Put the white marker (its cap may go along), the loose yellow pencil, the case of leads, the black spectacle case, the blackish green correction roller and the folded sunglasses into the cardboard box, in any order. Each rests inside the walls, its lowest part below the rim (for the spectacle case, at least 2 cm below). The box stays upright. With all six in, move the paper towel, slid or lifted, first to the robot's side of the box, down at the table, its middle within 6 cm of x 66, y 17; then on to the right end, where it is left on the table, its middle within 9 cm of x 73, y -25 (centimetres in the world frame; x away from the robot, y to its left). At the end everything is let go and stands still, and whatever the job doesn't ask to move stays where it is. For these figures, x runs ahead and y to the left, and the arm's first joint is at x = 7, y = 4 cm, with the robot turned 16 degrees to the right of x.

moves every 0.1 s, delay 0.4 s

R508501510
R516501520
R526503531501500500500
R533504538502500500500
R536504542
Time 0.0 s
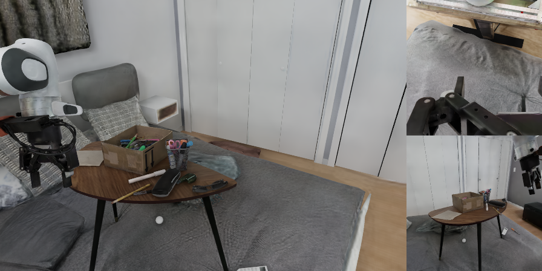C524 R410600395507595468404515522088e394522299

R537505543504500501500
R536505544506500501500
R536505543508500500500
R536504541509499500500
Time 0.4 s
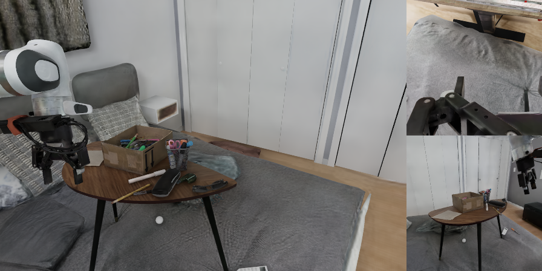C524 R416602401507595470404515523088e396520304

R536504541510499500500
R535504540510499500500
R536505540510500500500
R536506541510500500500
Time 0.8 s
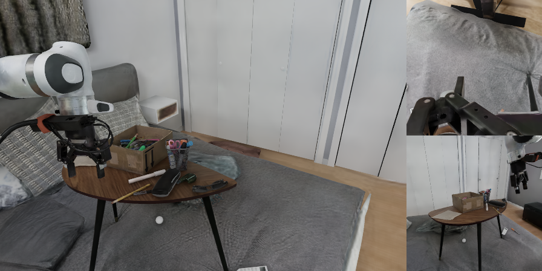C524 R425604413506597477404512526088e399518313

R536506541511500500500
R536507541511500500500
R536508540510500500500
R534508540510500500500
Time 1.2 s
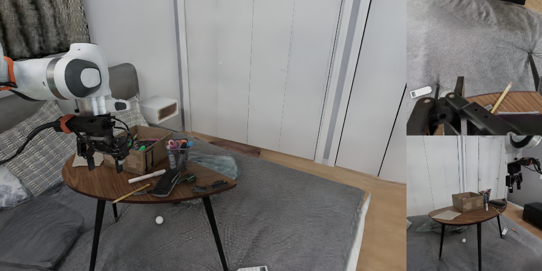C524 R435607425505599488404508528088e402518318

R534510541510499501500
R533511541509499501500
R532512541509500502500
R531514541507500502500
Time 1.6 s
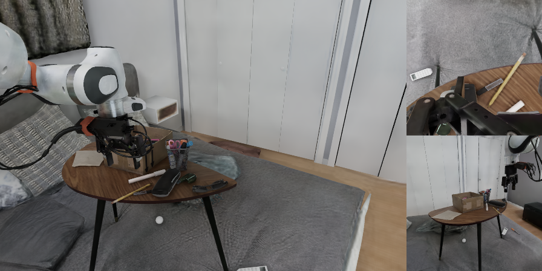C524 R445609436505600499405505530088e406518324

R531516541505499502500
R529517540504499502500
R522513532503499502500
R518514527
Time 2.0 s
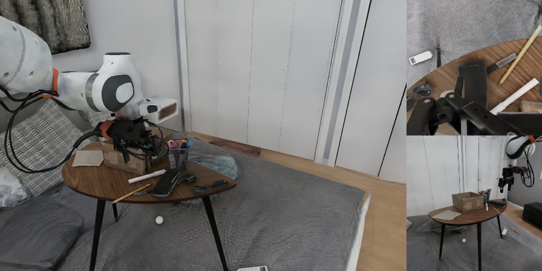C524 R454613446506599509405503531088e410518331

R515514522
R513514519
R512513517
R511511515
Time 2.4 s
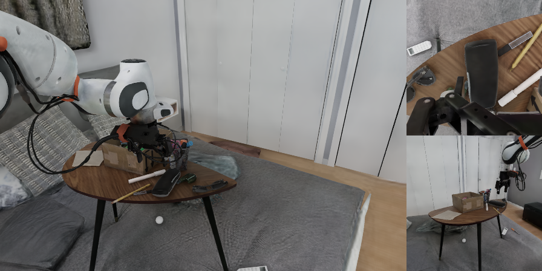C524 R462618455506599512405502532088e415520340

R510509513
R509507512
R509506511
R509506510
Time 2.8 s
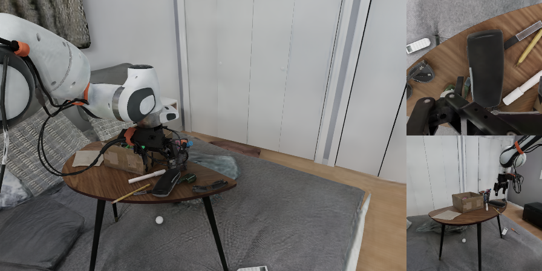C524 R465623460505599512405501532088e418522345

R509506510
R508505508
R507503507
R506501505
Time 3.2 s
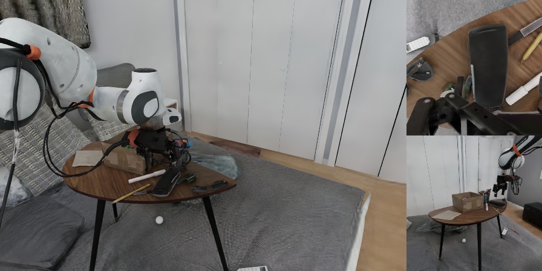C524 R466625462505599512405501532088e420523348

R505500504
R504499504
R504499504
R504500503
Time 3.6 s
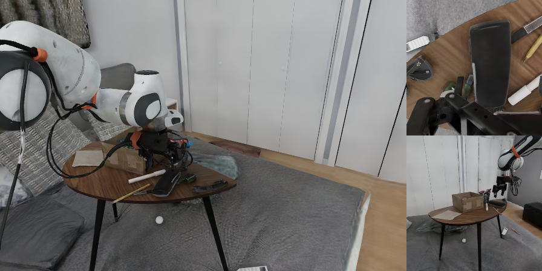C524 R467627463505599512405501532088e421524350

R502500502
hold
hold
hold
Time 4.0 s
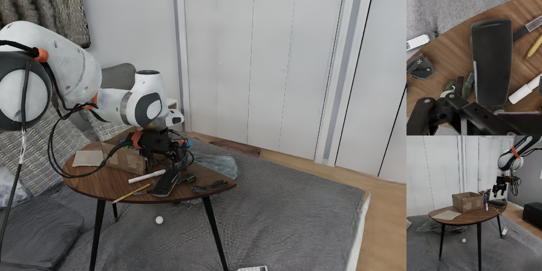C524 R468627464505599513405501531088e421524350

hold
hold
R499515502500499500500
R498530503500498500500
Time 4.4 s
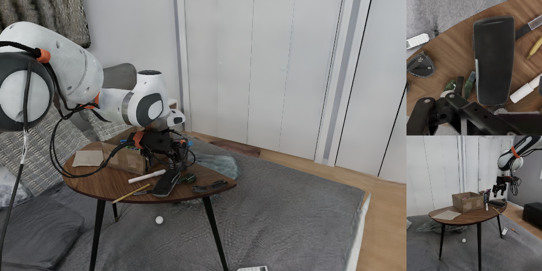C524 R469627464504599513405500531088e422525350

R498537503
R498544503
R498545503
R498534502
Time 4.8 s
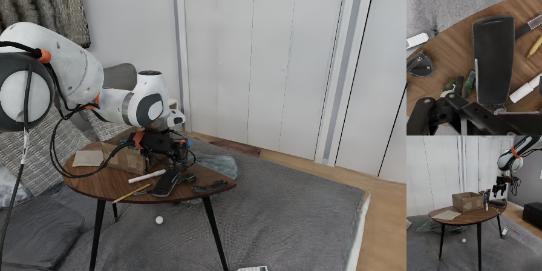C524 R469628465504599513405500530088e422525351

R498523500
R498510499
R498502498
R498499497500498499460
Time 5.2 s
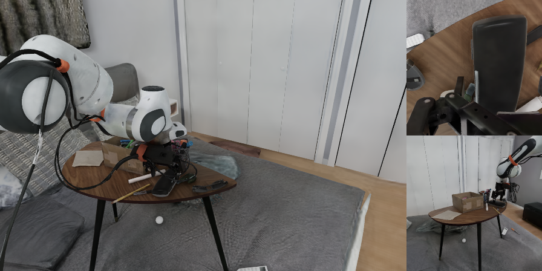C524 R469640466503599513405499530088e425528356

R498499497499498499460
R497499497499499499460
R497499497499499499460
R498499497499500499460
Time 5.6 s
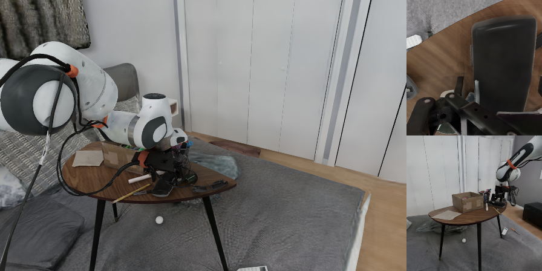C524 R469645467503599513404499530086e426529359

R499499496499500499460
R501494492499500499460
R502488489
R502483486
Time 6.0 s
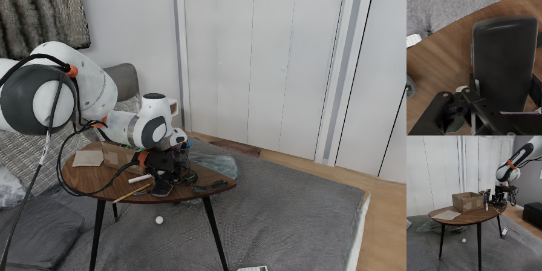C524 R469645467503599513404499529063e426529359

R503479483
R505470477
R505463473
R504456472
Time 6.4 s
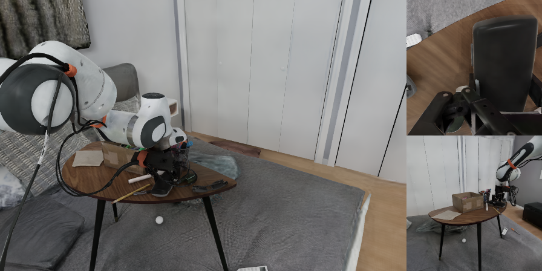C524 R468644467503599514404499528063e425529358

R502452473
R494443480499501501490
R488436487499503501490
R478436505500504502490
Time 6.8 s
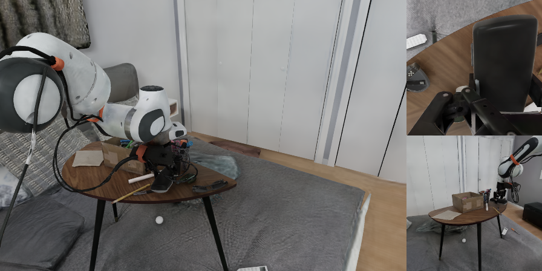C524 R470636463505599514404500529063e423526353

R470439522500505502490
R467454534500505502490
R469468540499506502490
R475478541498506502490
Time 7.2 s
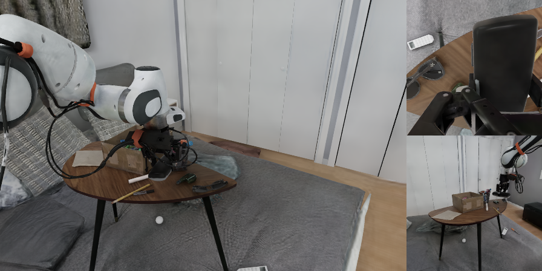C524 R469620458506599513404502529063e419522345

R480486544497506502490
R483490546497506501490
R483491548498506501490
R482493549498506501490
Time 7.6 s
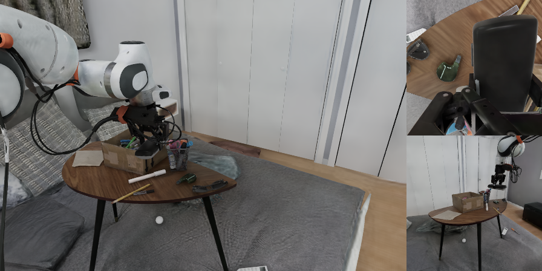C524 R458605466506599515405500532063e416521344

R482494550498506501490
R482495550498506500490
R483499551498505500490
R483503552498505500490
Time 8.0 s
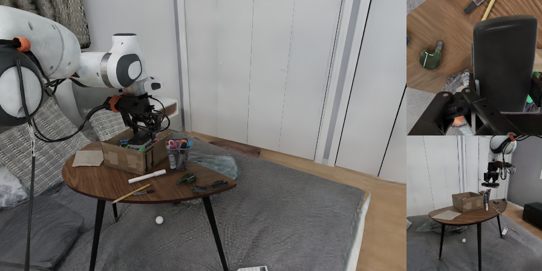C524 R451601477505599515406500535063e417524352

R484505552498505501490
R487513551498506501490
R490520550498505501490
R492524548498505500490
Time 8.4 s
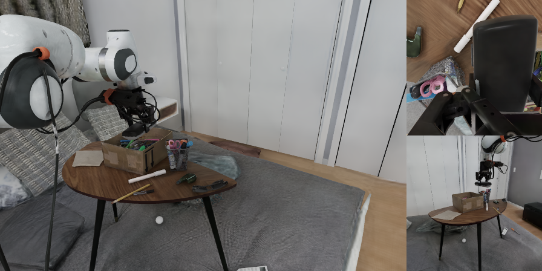C524 R444600490506599514407500538063e418530362

R497532543498504500490
R501538538498504500490
R504541532498504500490
R506530523499503500490
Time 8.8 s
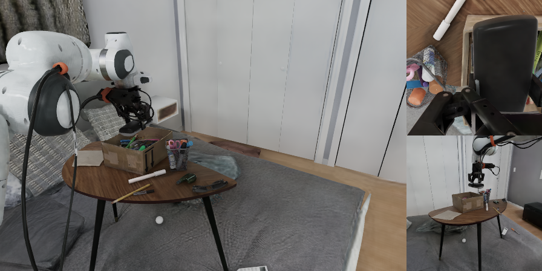C524 R438603503505599514408499540063e419538373

R508527516499503499490
R509522512
R509520510
R508519510
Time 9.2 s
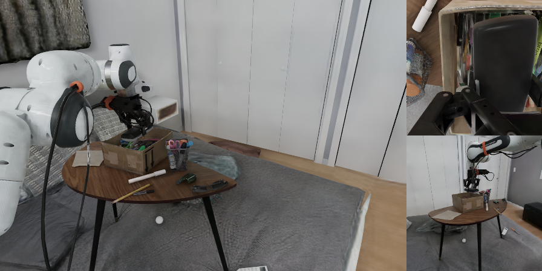C524 R437614512505599512409499541063e420548383

R508518510
R508516509
R507515508
R507514508
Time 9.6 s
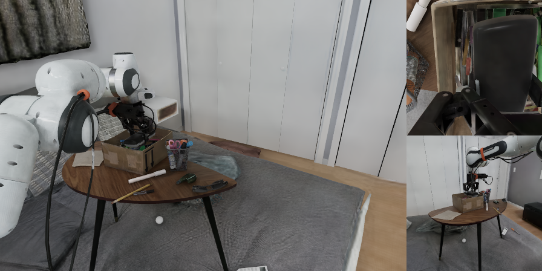C524 R438621514505599511409500541063e420552386

R507513507
R507513507
R507511506
R506508506
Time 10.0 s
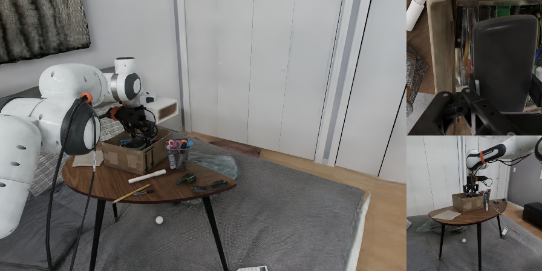C524 R439625515505599511409500542063e421554388

R505506505
R505505505
R505504505
R505504505
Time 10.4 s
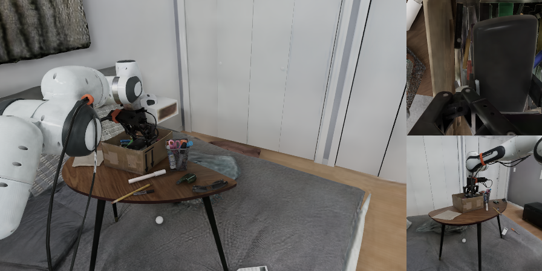C524 R439627515505599511409500542063e421555388

R504504504
R503503504
R502501503
R501500502
hold
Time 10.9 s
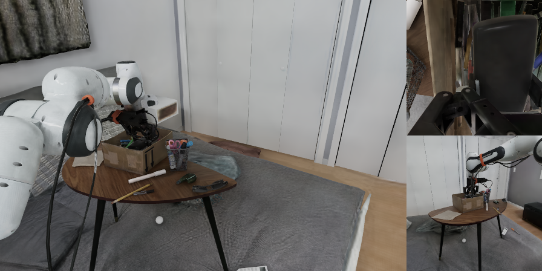C524 R440628516506599511409501542063e421556388

hold
hold
hold
hold
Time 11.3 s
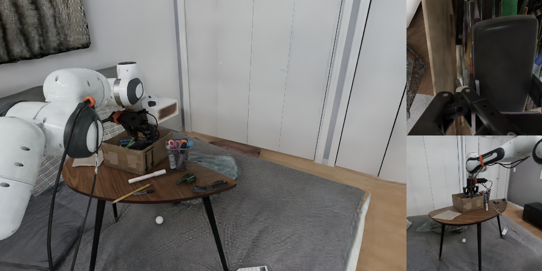C524 R441628517506599512410500543063e421556389

R499500499500500500514
R499500499500500500508
R499498499500500500508
R499496499
R498486497
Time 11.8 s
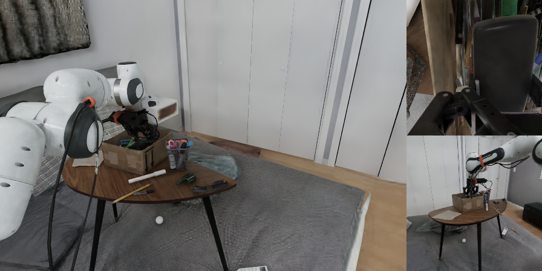C524 R441628517506599512410500543063e421557389

R498477494
R498461481499503501500
R498448467498506502500
R500452454496511502460
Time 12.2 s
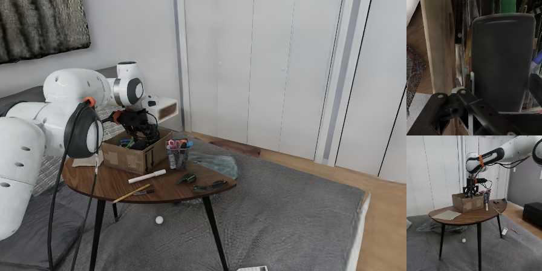C524 R441628517506599512410500543070e421556389

R502462443496514504460
R503475438495516505461
R504489434495519506472
R504497432495520506482
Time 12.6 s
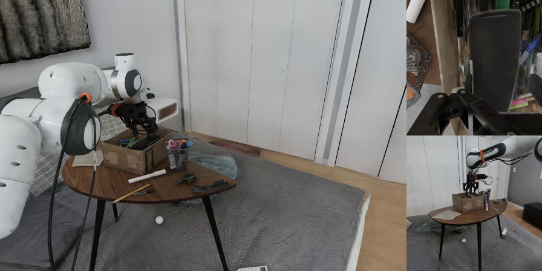C524 R441618516508599514412500547069e421553387

R503504431495522507493
R502508433496522507500
R503513436497523507500
R503517439498523506500
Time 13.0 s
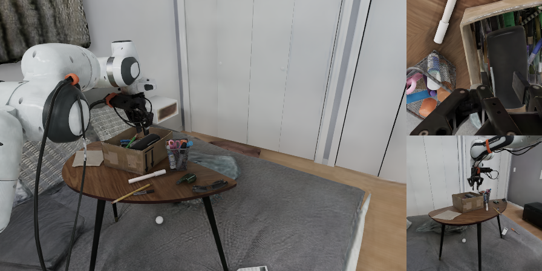C524 R444609504509599510421500561032e420542378

R502523442499523506500
R501527445499522506500
R500532449500521506500
R500535453500520506500
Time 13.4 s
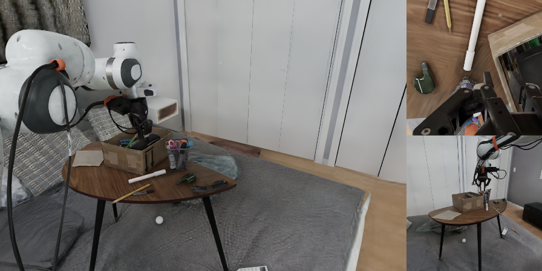C524 R448611488507600504437502577028e419534368

R500537456500519506500
R500539460500515505500
R500539464501511505500
R498537468501508504500
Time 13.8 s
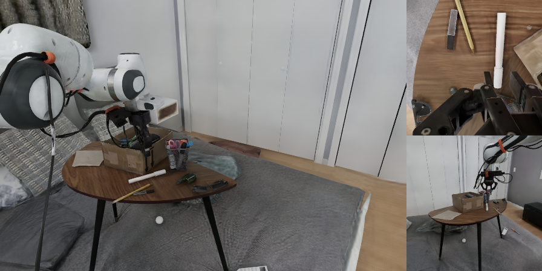C524 R451619476505600500455502589028e419529361

R496527474502506504500
R495522478502504503500
R495518481502503503500
R495516483502502503500
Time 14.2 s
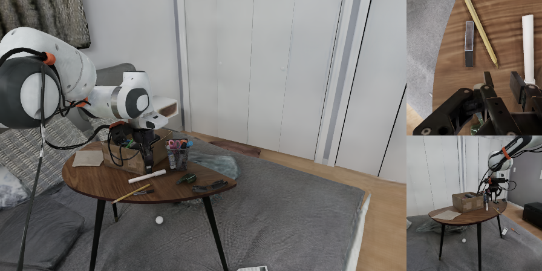C524 R454632467503600498468503595028e419528359

R495514484502501503500
R495512486502501503500
R495510487502501503500
R496509488502501503500
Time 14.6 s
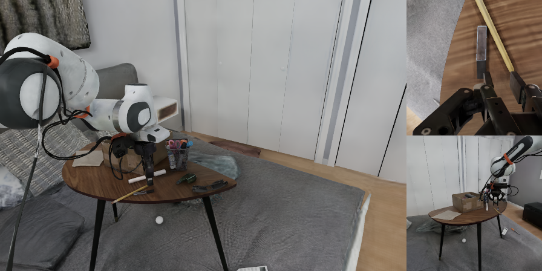C524 R455640463503600498471503596028e420528358

R496509489502501503500
R496509489501501503500
R496511488501501503500
R496511488501501503500
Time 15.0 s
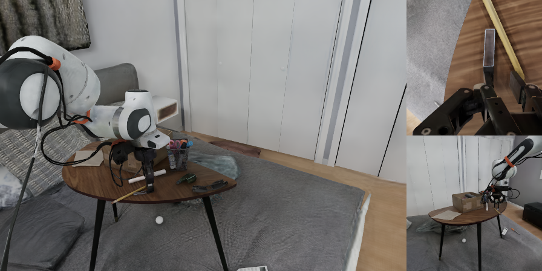C524 R455644461503600498472502596028e420528358

R496511488501501503500
R496511488501501503500
R496511488501501503500
R496511488501501503500
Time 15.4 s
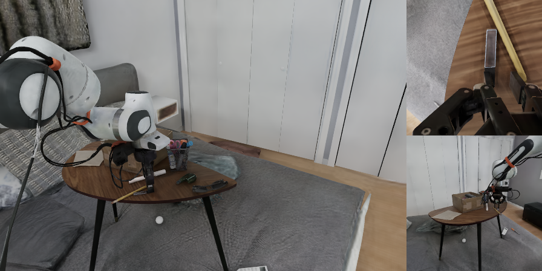C524 R455644461503600499472502596028e420528358

R496511488500501503500
R496511488500501503500
R496511488500501504500
R496511488500501504500
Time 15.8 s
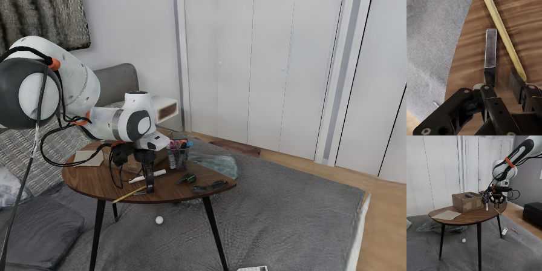C524 R455644461503600499472501596028e420528358

R496511488500501503500
R496511488500500503500
R496511488500500503500
R496511488500500503500
R497491488500500503500
R497470488500500503500
R497478488500500503500
R496488489500500503500
R495502489499500504500
R495511488498499504500
R495513489499499504500
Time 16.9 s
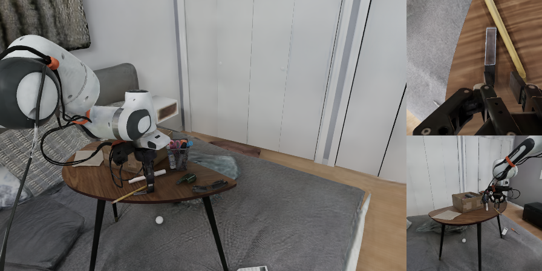C524 R455642461503600500472501596028e420527357

R495514491499499504500
R496513492500499503500
R496513494501499503500
R497512495501499503500
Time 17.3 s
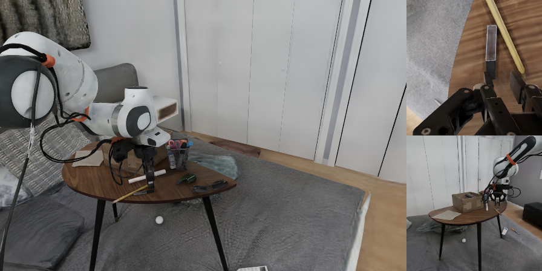C524 R456641460503600500473501596028e419527356

R497509495501499503500
R497507495501499503500
R497504495501499503500
R496503495501499503500
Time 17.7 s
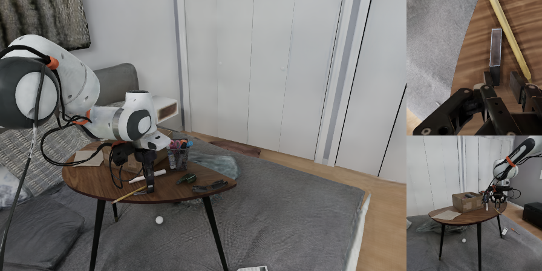C524 R455644459502600499473502596028e420527357

R496503495501499503500
R496503495501499503500
R496503495501499503500
R497503495
